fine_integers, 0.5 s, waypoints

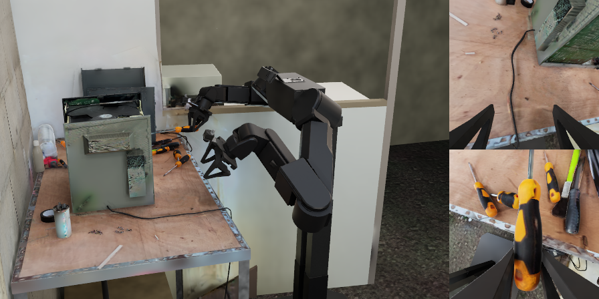R 380 -416 92, 50 38 -78, 30 -92 -26, 27. L 481 211 169, 70 -32 -64, -12 -94 33, 68. Base. Camera 845 1683 783, -26 -90 -34, -96 28 0
38037,-41637,9188,-26614,-3046,-8137,2691,48053,21068,16872,25589,298,10867,6845,0,0,0

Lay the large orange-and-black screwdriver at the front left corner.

39681,-30060,12000,-23793,-2783,-8096,0,46609,14484,17728,23061,674,10430,6026,-3,1,1
